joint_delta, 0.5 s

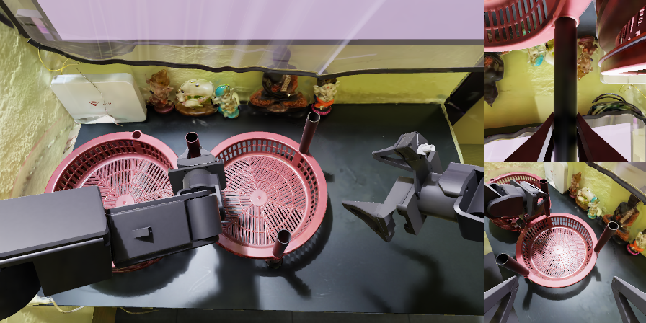R joints -25 44 2 -79 -67 58 66, 465 -329 321, 46 64 -61, 81 -58 0, 99. L joints 63 8 -102 55 -43 -68 -43, 582 -38 193, 89 19 -41, -20 98 2, 21. Camera 266 -146 793, 44 2 -90, 1 -100 -1

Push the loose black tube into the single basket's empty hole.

L461484506518499508478479
